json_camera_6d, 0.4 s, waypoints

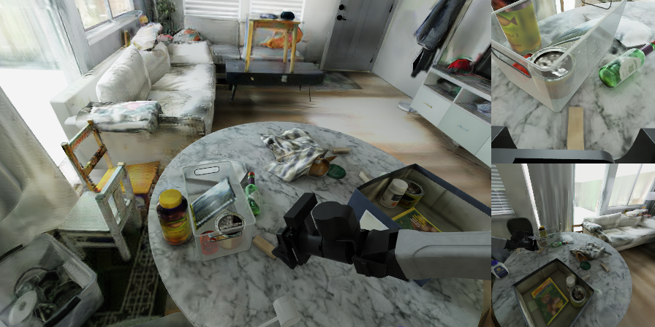R 91 217 612, -68 6 73, 63 -46 63, 45. Camera 604, 6 -78 -63
{"arm": {"position": [0.091, 0.217, 0.612], "rotation": [-0.373, -0.887, -0.272, 0.631, -0.458, 0.626], "gripper": 0.045}}

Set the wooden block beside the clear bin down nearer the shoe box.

{"arm": {"position": [0.073, 0.228, 0.645], "rotation": [-0.361, -0.896, -0.260, 0.658, -0.442, 0.610], "gripper": 0.046}}
